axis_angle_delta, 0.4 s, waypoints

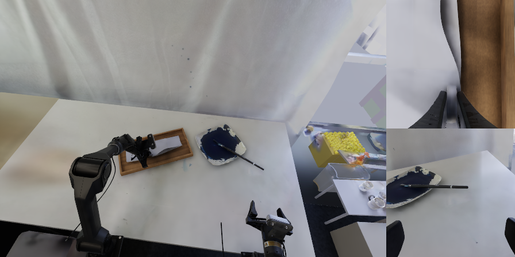R 179 -306 155, 96 -6 -28, -10 -98 -15, 100. L 425 228 38, 30 -29 -91, -90 -41 -17, 8. Camera -81 -26 922, 63 4 -78, 10 -99 3

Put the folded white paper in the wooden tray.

right position: 0.0 0.0 0.0
left position: -0.6 -0.1 -0.6; rotation: -0.48 0.86 0.18 2.2; gripper: 0.0
